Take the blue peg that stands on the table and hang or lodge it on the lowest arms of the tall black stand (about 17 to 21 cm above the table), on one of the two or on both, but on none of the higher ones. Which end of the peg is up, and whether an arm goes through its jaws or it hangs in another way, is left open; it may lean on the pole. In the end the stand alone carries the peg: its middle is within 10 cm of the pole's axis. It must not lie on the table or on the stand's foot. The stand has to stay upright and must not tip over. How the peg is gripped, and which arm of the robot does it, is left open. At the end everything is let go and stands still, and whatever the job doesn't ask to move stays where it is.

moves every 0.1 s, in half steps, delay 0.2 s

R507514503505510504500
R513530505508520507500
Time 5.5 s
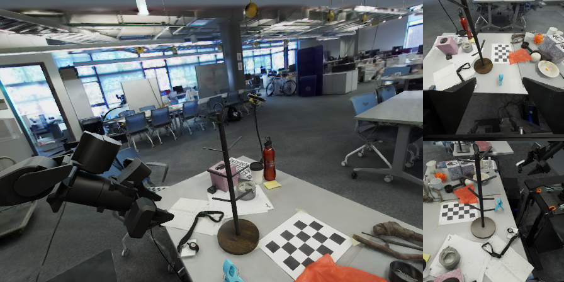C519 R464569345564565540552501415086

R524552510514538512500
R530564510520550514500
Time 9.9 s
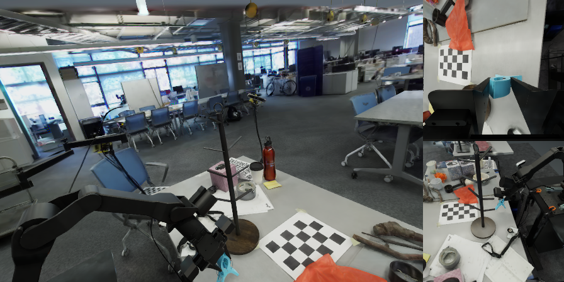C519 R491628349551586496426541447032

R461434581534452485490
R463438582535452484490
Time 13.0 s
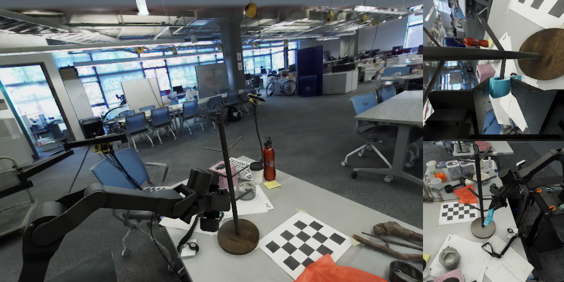C519 R494609398538551577485586450032

R501504503
hold
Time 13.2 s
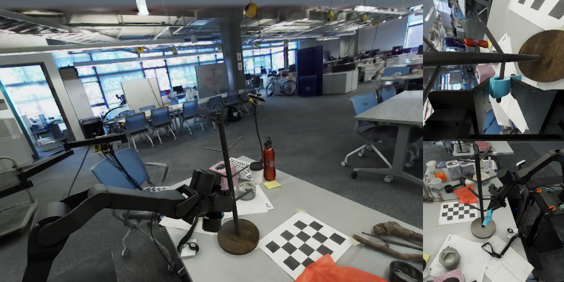C519 R496610398538551577485586450032

R497504501
hold
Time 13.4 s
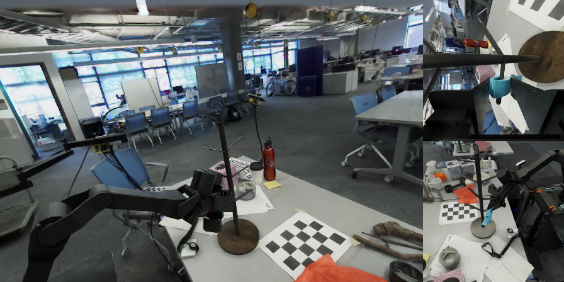C519 R496610398538551577485586450032

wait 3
R498502499500498500523
R500500500500500500523
R501500498500500500522
hold
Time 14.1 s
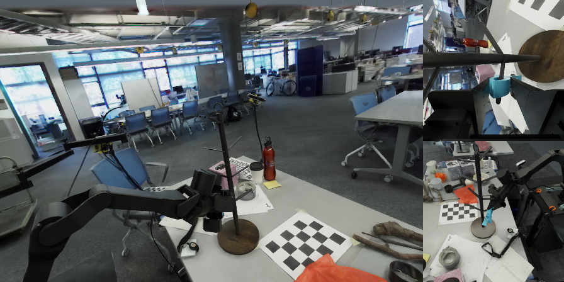C519 R496610398538551577485585450042

hold
hold
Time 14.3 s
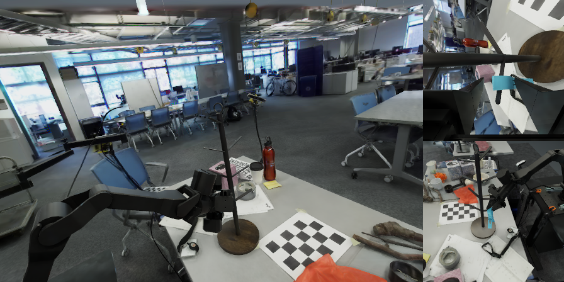C519 R496610398538551577485585450055

hold
hold
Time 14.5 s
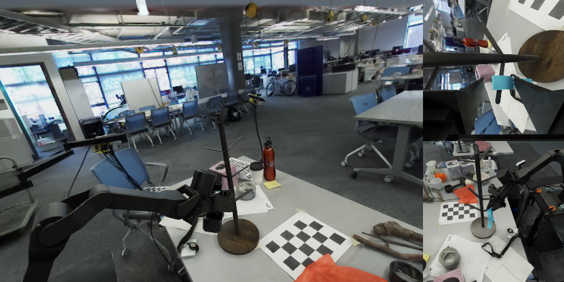C519 R496610398538551577485585450054

R492490482
R482478465
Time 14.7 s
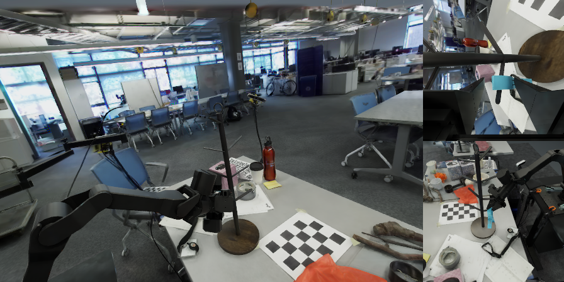C519 R496610398538551577485585450054

R475470449498502499532
R473466444498502499532
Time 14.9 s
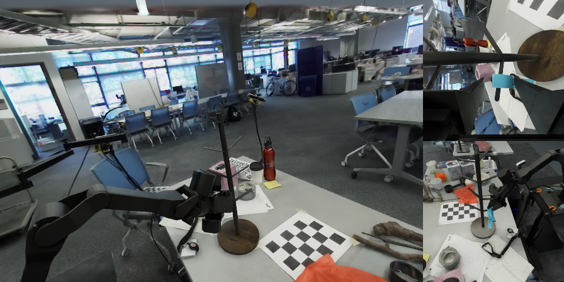C519 R495609396538551577485585450054

R471464439498504499519
R469462436496504499500
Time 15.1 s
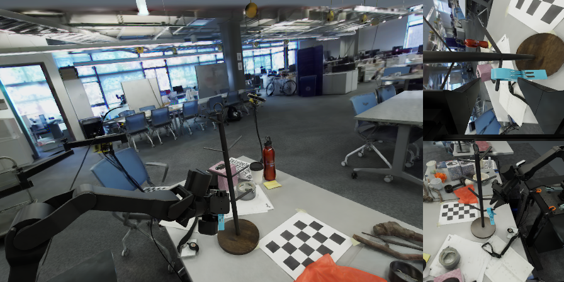C519 R492606391539552577485585450077

R477470450
R484478465498502499500
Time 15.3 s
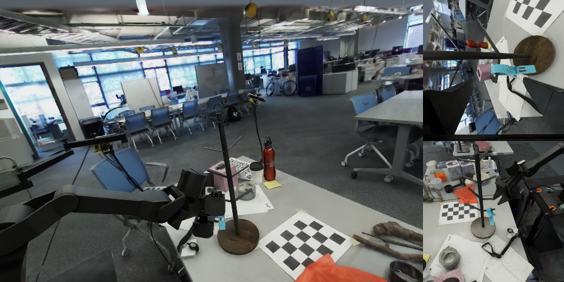C519 R490602384540552576484585450087

R491490484
R498496495
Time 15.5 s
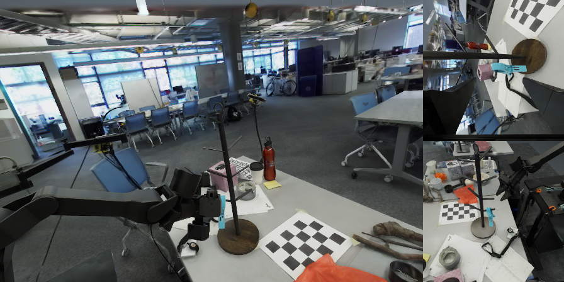C519 R487598379541552575484585449086

hold
hold
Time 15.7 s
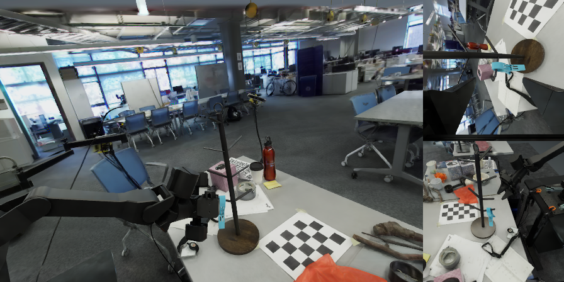C519 R487598378541553575484585449086

hold
hold
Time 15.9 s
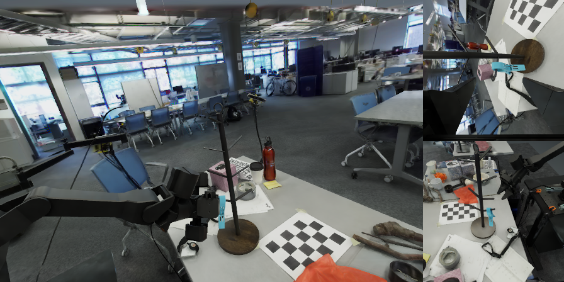C519 R487598378541553575484585449086

hold
hold
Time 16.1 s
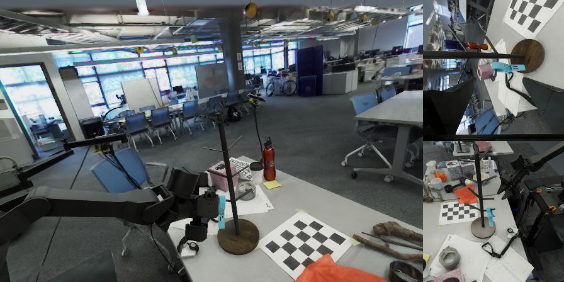C519 R487598378541553575484585449086

hold
hold
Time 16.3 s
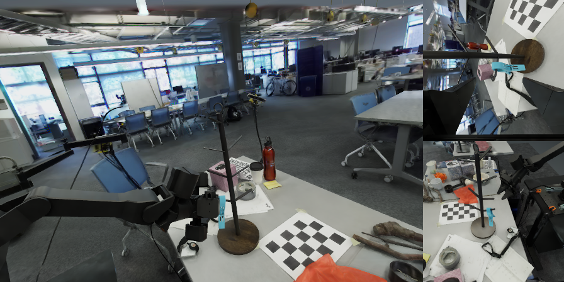C519 R487598378541553575484585449086

hold
hold
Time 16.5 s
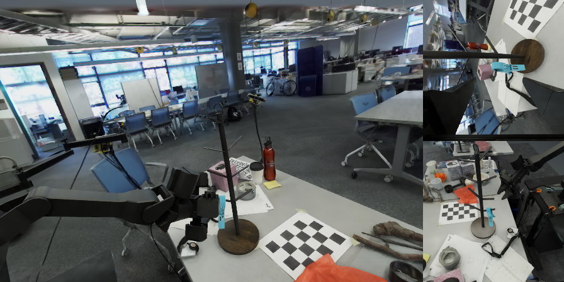C519 R487598378541553575484585449086

hold
hold
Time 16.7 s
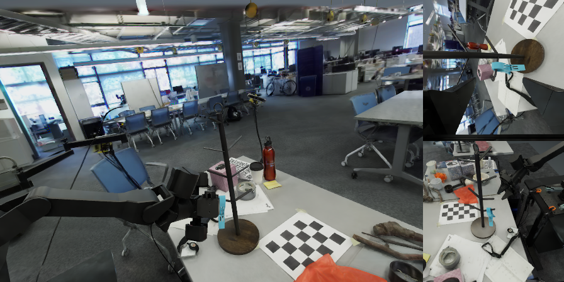C519 R487598378541553575484585449086

hold
hold
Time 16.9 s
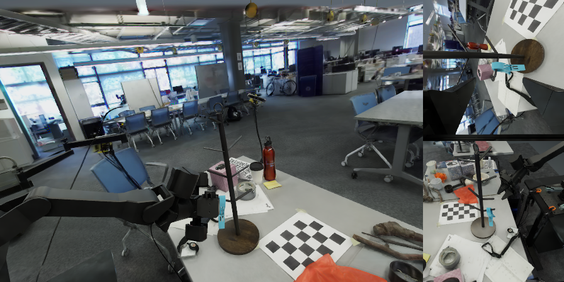C519 R487598378541553575484585449086

done
